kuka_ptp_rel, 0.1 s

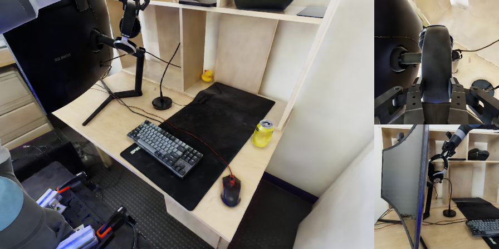R joints -184 -66 54 -88 -53 -34, 705 237 486, 18 59 -79, 59 -70 -39, 35. Camera 98 -471 625, 62 44 -66, 57 -82 -1

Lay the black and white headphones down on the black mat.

PTP_REL {A1 -2.67, A2 -2.54, A3 4.57, A4 -0.55, A5 2.49, A6 0.17}
GRIP(0.0)
